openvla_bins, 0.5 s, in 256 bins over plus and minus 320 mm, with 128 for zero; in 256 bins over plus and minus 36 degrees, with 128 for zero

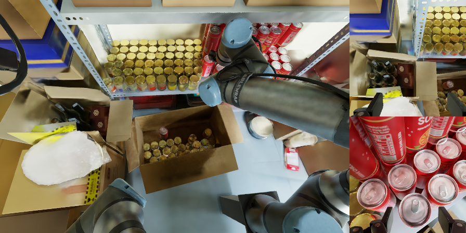R 228 -246 698, 21 -7 98, 88 44 -16, 66. L -337 -90 281, -10 -8 99, 99 -7 9, 87. Camera 1026, 4 -42 -91

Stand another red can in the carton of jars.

128 132 137 128 128 128 193 128 128 128 128 128 128 254
